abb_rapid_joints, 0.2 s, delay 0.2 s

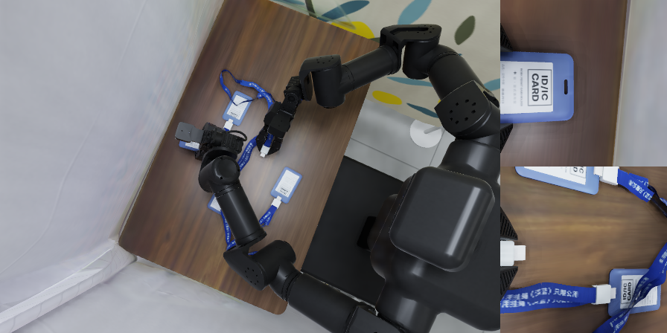R joints -28 -50 45 -117 -10 41 59, 395 -78 33, 1 58 -82, 100 1 1, 25. L joints -57 4 -52 -56 102 39 74, 598 -5 20, 35 7 -93, 16 -99 -1, 66. Camera 364 99 1110, 5 -9 -99, -90 -43 0
T_ROB_R: MoveAbsJ [-28.2,-50.1,45.2,-116.6,-10.4,41.4,58.8], vmax, fine, tool0;
T_ROB_R: g_MoveTo 24.8;
T_ROB_L: MoveAbsJ [-57.1,3.5,-51.6,-55.8,102.1,39.1,73.8], vmax, fine, tool0;
T_ROB_L: g_MoveTo 66.4;

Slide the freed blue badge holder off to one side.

T_ROB_R: MoveAbsJ [-28.2,-49.6,45.9,-115.4,-9.8,40.8,58.8], vmax, fine, tool0;
T_ROB_R: g_MoveTo 36.6;
T_ROB_L: MoveAbsJ [-59.2,4.6,-57.1,-54.7,106.0,36.6,71.9], vmax, fine, tool0;
T_ROB_L: g_MoveTo 81.5;
